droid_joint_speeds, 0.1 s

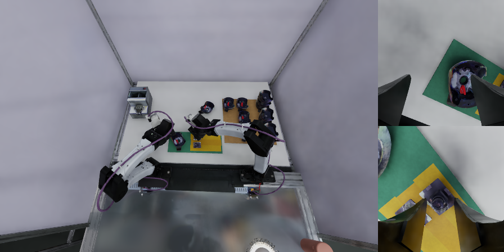R joints 55 109 69 -18 1 4, 248 51 39, 32 43 -85, 78 -63 -2, 41. L joints -31 51 35 -44 -30 -56, 208 256 111, 63 23 -74, 50 -85 16, 87. Camera -182 57 966, 47 5 -88, 4 -100 -3

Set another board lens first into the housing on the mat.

[0.00, 0.00, -0.02, 0.00, 0.00, 0.00, 0.54, 0.00, 0.00, 0.00, 0.00, 0.00, 0.00, 0.00]
